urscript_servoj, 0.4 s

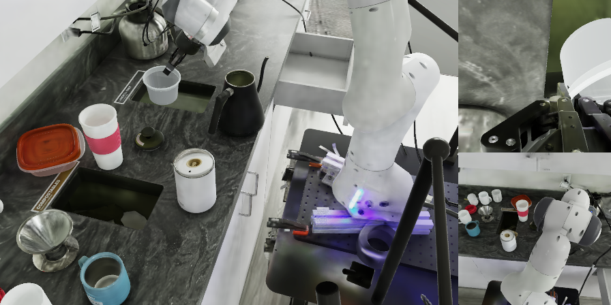R joints -33 28 13 -116 63 167 -82, 642 -251 40, 57 8 -82, -1 100 9, 5. Camera 121 816 830, 20 -68 -70, -96 -28 0
servoj([-0.5805, 0.4802, 0.2343, -2.0329, 1.0912, 2.9226, -1.4316])
rq_move(240)

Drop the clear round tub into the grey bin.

servoj([-0.5809, 0.4621, 0.2373, -2.0483, 1.0938, 2.9226, -1.4293])
rq_move(255)
